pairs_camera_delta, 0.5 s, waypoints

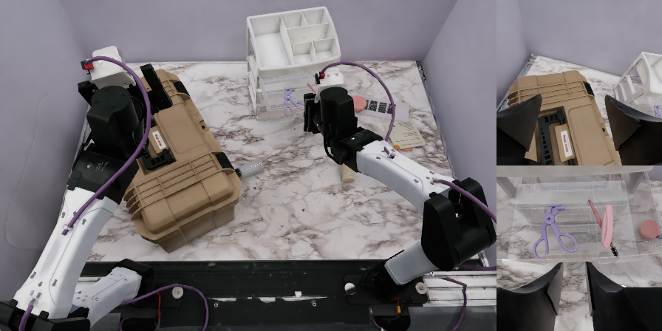R 171 -142 963, -16 -58 80, 98 -15 8, 29. L -231 -164 741, -17 -82 55, 96 -25 -7, 87. Camera 952, 0 -49 -87

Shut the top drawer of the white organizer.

R: position x=-21 y=-70 z=+30 rotation rx=+1.5 ry=-0.6 rz=-0.9 grip=+1 | L: position x=+0 y=+0 z=+0
